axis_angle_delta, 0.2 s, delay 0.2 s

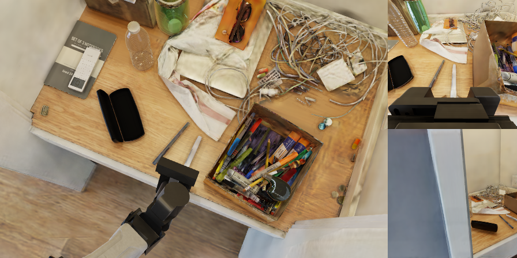R 465 -95 22, 81 9 -58, 9 -100 -3, 28. Camera 360 -186 1007, 23 11 -97, 45 -89 0

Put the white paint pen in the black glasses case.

position: 0.8 -0.5 -1.0; rotation: -0.62 0.76 -0.21 2.4; gripper: 2.7
